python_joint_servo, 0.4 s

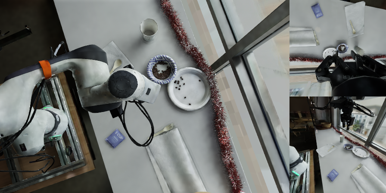R joints 1 -24 -6 -135 5 119 -9, 459 -11 333, 13 12 -98, -7 99 11, 55. Camera 439 -155 1255, 3 10 -99, 94 -34 0
arm.servo_j([0.026, -0.417, -0.099, -2.358, 0.093, 2.076, -0.158])
arm.gripper.move(0.055)

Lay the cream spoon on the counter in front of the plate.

arm.servo_j([0.059, -0.441, -0.065, -2.496, 0.073, 2.185, -0.209])
arm.gripper.move(0.025)
